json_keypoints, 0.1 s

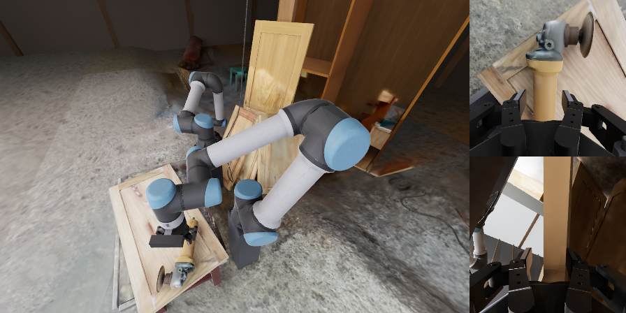R -205 -510 -154, -28 96 0, -83 -25 -51, 42. L 306 382 169, 0 0 -100, 91 -41 0, 46. Camera 256 740 842, -31 -69 -66, -91 41 0
{"right": {"points": [-170.8, -624.8, -153.6, -179.2, -502.2, -137.8, -230.7, -517.5, -169.3]}, "left": {"points": [306.1, 382.5, 288.6, 336.4, 368.8, 168.6, 275.9, 395.7, 168.6]}}

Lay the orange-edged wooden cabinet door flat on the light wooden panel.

{"right": {"points": [-175.6, -616.1, -151.1, -184.0, -493.3, -135.9, -235.6, -508.8, -167.1]}, "left": {"points": [306.2, 382.5, 288.7, 336.5, 368.7, 168.7, 276.0, 395.6, 168.6]}}
